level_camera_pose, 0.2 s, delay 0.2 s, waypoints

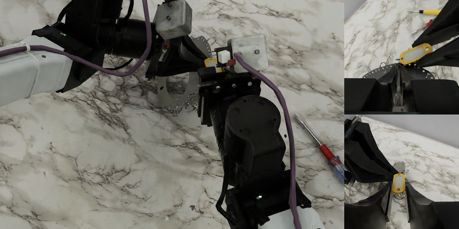R 67 610 323, -15 19 97, 99 0 15, 20. L 51 644 359, 97 23 -4, -4 -1 -100, 2. Camera 755, 0 92 38, 100 0 0
R517653331485519597599500515020 L513661340597523496496499400002

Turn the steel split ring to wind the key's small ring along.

R518652333485519597599500515000 L514661341597524501501500400000
